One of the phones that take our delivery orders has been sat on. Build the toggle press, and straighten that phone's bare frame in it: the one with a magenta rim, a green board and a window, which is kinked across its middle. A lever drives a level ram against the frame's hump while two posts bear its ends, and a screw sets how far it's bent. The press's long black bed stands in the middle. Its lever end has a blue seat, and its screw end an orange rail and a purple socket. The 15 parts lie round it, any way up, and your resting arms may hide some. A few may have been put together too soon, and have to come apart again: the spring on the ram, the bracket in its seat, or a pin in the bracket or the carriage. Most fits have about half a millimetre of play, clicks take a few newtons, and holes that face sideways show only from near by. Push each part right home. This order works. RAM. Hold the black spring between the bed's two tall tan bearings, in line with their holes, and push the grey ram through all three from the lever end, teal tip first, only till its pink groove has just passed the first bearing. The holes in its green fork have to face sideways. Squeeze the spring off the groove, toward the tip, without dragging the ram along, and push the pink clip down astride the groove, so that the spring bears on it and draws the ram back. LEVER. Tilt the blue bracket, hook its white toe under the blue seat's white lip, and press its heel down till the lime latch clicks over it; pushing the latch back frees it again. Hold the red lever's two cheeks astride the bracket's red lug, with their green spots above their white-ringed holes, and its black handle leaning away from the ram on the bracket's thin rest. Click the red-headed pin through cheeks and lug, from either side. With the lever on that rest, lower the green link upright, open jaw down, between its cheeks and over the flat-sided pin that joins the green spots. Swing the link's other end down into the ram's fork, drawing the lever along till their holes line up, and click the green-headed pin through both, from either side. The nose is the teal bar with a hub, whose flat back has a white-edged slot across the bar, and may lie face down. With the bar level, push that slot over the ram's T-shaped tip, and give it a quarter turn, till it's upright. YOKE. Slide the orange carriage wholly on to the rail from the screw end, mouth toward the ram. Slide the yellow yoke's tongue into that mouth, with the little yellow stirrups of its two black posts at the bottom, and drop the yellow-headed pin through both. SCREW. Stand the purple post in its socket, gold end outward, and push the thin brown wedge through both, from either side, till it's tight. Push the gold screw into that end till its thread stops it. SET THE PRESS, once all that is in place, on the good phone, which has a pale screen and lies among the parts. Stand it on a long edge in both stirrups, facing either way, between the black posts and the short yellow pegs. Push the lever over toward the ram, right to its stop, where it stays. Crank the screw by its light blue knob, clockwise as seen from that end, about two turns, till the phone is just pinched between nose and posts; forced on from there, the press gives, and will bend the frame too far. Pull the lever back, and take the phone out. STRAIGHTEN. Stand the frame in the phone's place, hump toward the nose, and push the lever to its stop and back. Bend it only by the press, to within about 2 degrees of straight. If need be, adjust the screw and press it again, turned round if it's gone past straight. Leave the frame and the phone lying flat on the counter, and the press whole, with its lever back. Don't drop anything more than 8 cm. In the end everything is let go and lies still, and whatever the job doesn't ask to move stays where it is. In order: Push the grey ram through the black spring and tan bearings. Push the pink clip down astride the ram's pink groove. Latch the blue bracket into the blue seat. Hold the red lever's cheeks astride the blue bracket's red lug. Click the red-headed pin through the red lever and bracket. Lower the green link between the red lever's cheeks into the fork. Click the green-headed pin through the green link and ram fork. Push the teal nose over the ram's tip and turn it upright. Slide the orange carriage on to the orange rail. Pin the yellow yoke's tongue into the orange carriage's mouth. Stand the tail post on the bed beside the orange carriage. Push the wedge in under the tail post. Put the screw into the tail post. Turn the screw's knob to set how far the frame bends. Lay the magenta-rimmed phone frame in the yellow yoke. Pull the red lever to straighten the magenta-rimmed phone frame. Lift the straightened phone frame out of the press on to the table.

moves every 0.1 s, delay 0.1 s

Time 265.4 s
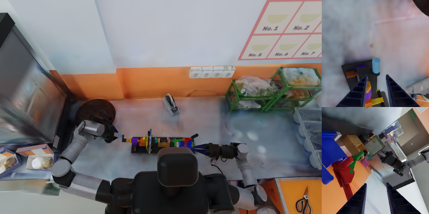C559 R552792350403520511479442421035e617766278 L423797376523594525500474597033e387720297

R523483530523491493500
R516482526523491495500
R513481524522491495500
R508483519517492496500
R504485515514494497500
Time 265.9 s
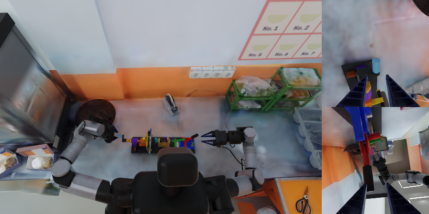C559 R564784364405530504492485401035e617760300 L423797376523594525500474597033e387720297

R502491510510496498500e503485513
R502493507507497499500e505485509
R502498503503499499500
hold
hold
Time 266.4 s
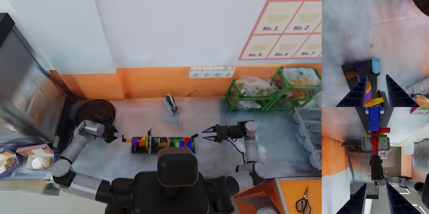C559 R565779369405532502499502400035e618754307 L423797376523594525500474597033e387720297

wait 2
R491503500 L502508502
R484505500 L504515504500499501500
R485505499 L503515503
R489504499 L503512502
R490504499 L503511502
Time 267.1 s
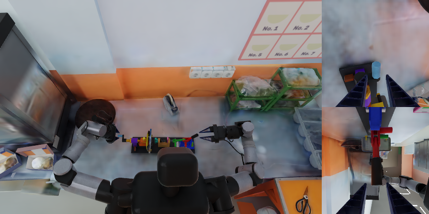C559 R560780369405532502498503400035e618756306 L425802377523594525500474597033e388722298

R490504499e502497499 L502510501
R493503499e503495500 L500507501
R496503498 L499506501
R495502499 L500507501
R494502499 L500507501
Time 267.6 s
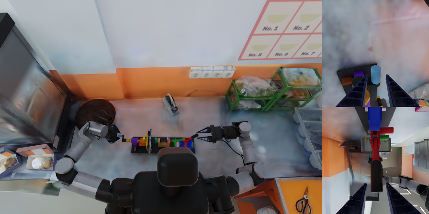C559 R557781369405532502499503400035e618755305 L426805378523594526500474596033e388724300

R494503499 L500507500
R494503499 L500507501
R496502500 L500505500
R499502499499499500465 L499503499499500500467
R500501500499499500465 L499502499499500500467
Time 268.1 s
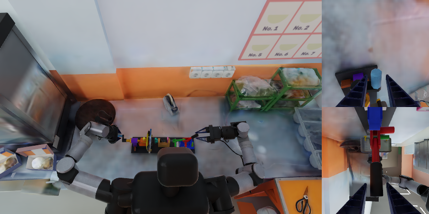C559 R554782369405532502499503400027e618756305 L426807379523594525500474597025e389726301

R500501500500500500480 L500501500500500500482
R499501499500500500480 L500500500500500500484
R499501499500500500480 L500500500500500500484
L500500500500500500484
hold
